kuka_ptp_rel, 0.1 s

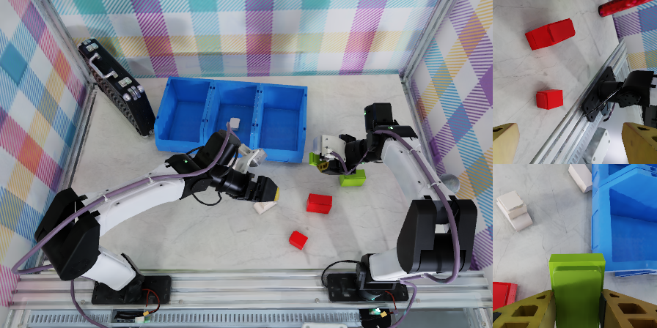R joints -1 82 60 -50 -42 -86, 301 -198 153, 24 66 -71, 96 -6 27, 30. L joints -47 86 60 -21 37 -36, 191 -48 171, -8 -80 -60, -39 -52 76, 72. Camera -165 -12 950, 50 1 -87, -1 -100 -2

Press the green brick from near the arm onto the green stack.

R: PTP_REL {A1 -0.06, A2 1.56, A3 1.95, A4 -1.66, A5 3.93, A6 -0.78}
R: GRIP(0.0)
L: PTP_REL {A1 -1.96, A2 1.51, A3 3.01, A4 -4.33, A5 -3.23, A6 0.26}
L: GRIP(67.2)
